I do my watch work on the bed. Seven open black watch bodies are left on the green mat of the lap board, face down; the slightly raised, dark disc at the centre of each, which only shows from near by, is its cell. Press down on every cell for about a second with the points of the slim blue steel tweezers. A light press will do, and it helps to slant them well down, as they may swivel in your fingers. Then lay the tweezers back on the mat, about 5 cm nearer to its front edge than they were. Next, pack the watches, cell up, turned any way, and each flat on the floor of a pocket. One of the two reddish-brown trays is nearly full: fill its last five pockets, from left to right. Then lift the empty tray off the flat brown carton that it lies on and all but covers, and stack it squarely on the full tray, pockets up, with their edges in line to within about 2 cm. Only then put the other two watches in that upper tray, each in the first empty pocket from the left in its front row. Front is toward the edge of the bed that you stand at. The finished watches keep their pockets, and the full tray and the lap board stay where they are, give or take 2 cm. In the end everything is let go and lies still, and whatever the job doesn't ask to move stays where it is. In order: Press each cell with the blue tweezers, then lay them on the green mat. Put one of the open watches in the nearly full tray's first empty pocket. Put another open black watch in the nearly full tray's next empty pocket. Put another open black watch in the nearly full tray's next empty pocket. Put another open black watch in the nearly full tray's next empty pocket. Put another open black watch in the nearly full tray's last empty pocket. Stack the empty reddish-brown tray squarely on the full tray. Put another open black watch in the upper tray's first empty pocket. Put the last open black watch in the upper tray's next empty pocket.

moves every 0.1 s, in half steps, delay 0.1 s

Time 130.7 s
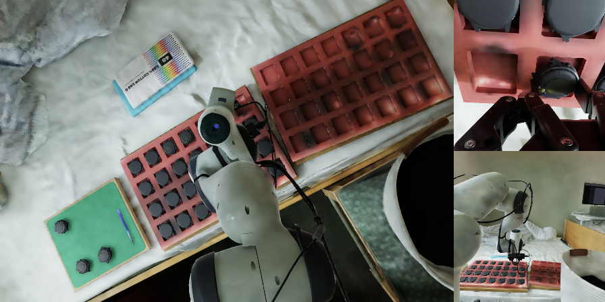C577 R439773308482594528416500446052e486637216

R502498496
R502498496
R502498496
R502498496
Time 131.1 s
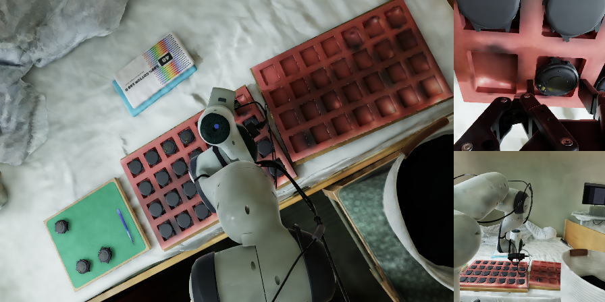C577 R439774308482594528416500446053e486637216

R502498496
R502498496
R501498498
R501482498
R501466498
R494448494
R486436488
R465444472497496501500
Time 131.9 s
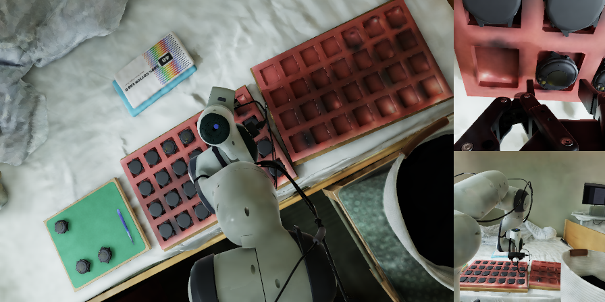C577 R439769309482594529416501446053e486634215

R447458455497492501500
R421478436497488501500
R402492426499486502500
R380498416501484503500
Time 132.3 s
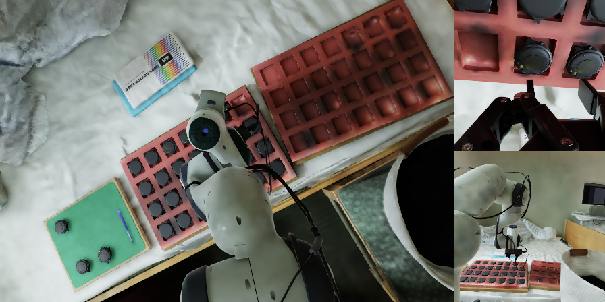C577 R430764303480594528419499442053e483629213

R370498413503482504500
R368498412503482504509
R371496416505482503509
R374494418505482503506
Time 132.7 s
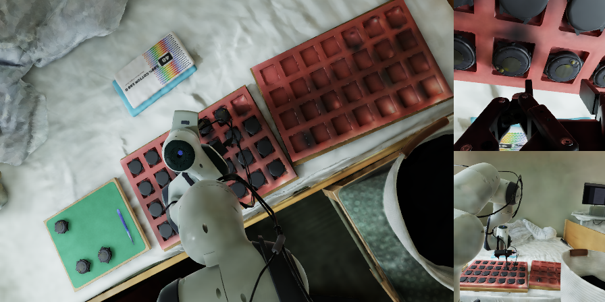C577 R409765289473593526425497434062e473628210

R375494420506482501500
R375494420506482501500
R374494422506482501500
R371496423505482503500
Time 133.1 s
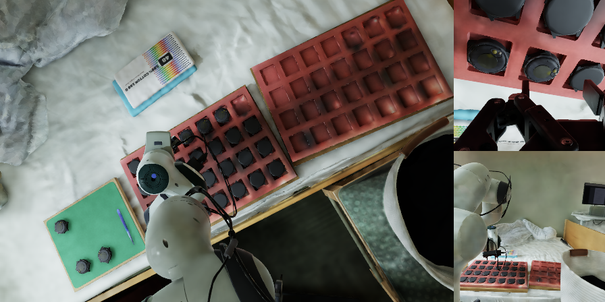C577 R389765276469591526431497427062e463627205

R371498423505482503500
R369500426507482504500
R366502429507482504500
R361506433507482504500
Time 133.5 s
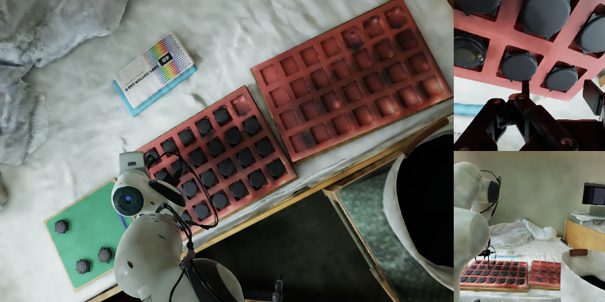C577 R371763261464590524439497421062e453628199

R357510433507482504500
R354516434506482506500
R353520436506482506500
R353522436506484506500
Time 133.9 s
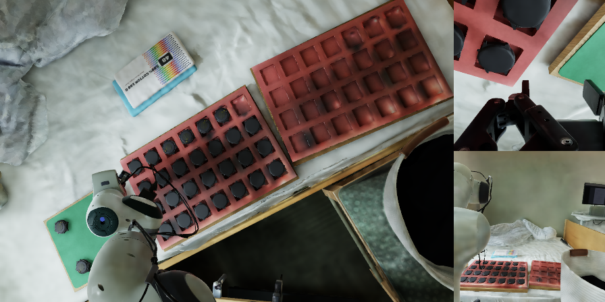C577 R351762248459589522448497415062e444630193

R350522436507484504500
R351524435507484504500
R349524434505484503500
R349524434505484503500
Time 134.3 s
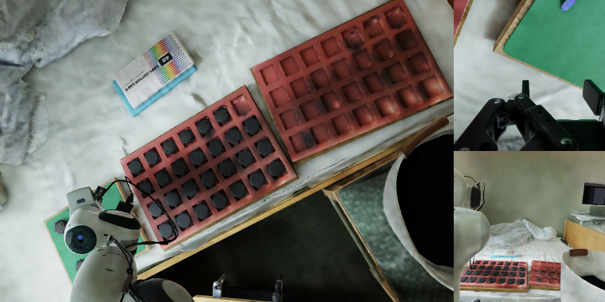C577 R331762236454587520457497410062e436636187

R348524433505484503500
R350524432505484503500
R350526432505484503500
R364526440505484503500
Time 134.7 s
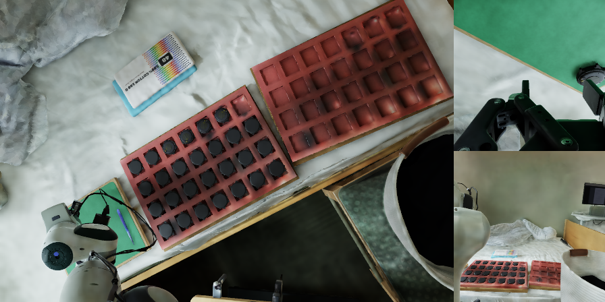C577 R312762224450585518464499407062e429645181

R377526449504486502500
R403536465504488502500
R423546478504490502500
R448558495504494500500
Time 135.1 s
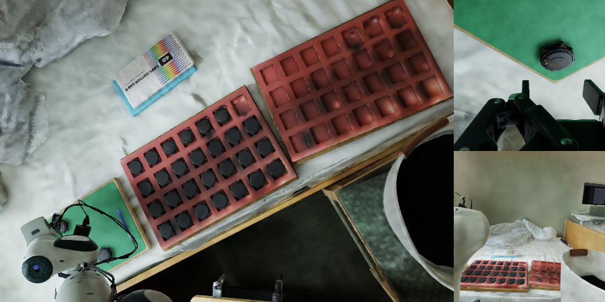C577 R297763215448584516470499405062e425656177

R467564502
R477552505
R484538505
R486524504
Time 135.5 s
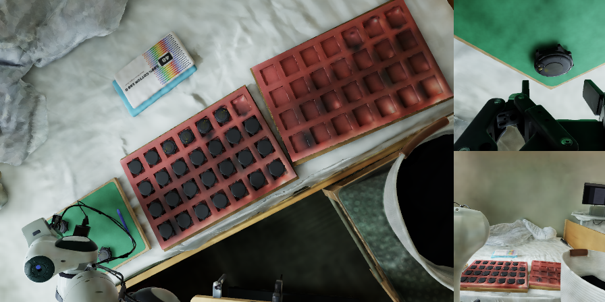C577 R295769215447583516470500405062e424664175

R487516502
R489514499
R492514498
R490510497
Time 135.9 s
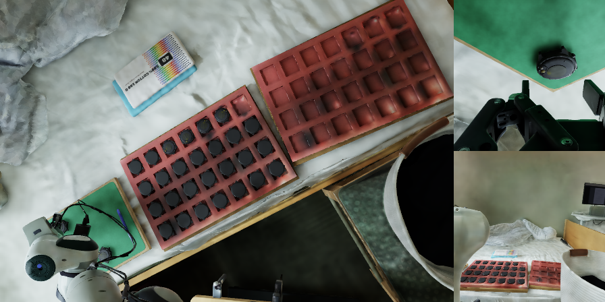C577 R295771215448584516471501404062e424667174

R488502500
R491496504
R494492506
R497492505
